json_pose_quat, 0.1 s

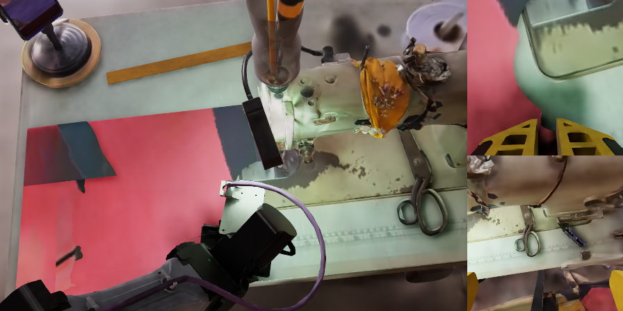R 274 -277 298, 45 -1 -89, -2 -100 -1, 93. L 245 56 19, 58 -5 -82, -13 -99 -3, 9. Camera 5 4 863, 40 7 -91, 3 -100 -7
{"right": {"position": [0.274, -0.277, 0.298], "rotation": [0.000, -0.973, 0.012, -0.233], "gripper": 0.093}, "left": {"position": [0.245, 0.056, 0.019], "rotation": [0.004, 0.951, -0.065, 0.303], "gripper": 0.009}}

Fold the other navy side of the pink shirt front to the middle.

{"left": {"position": [0.247, 0.071, 0.088], "rotation": [0.011, 0.927, -0.036, 0.372], "gripper": 0.000}}
